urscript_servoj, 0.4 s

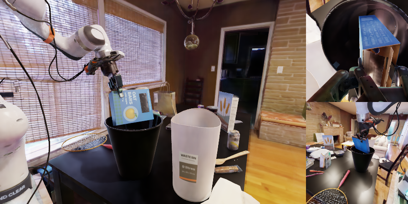R joints 11 -23 5 -134 -24 110 36, 433 33 384, 9 -38 -92, 21 91 -36, 42. Camera 18 -608 517, 69 69 -21, 71 -71 0
servoj([0.1964, -0.4001, 0.0885, -2.3432, -0.4128, 1.9113, 0.6354])
rq_move(136)

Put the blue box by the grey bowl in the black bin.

servoj([0.1866, -0.3402, 0.0819, -2.5049, -0.4668, 2.1208, 0.7457])
rq_move(250)
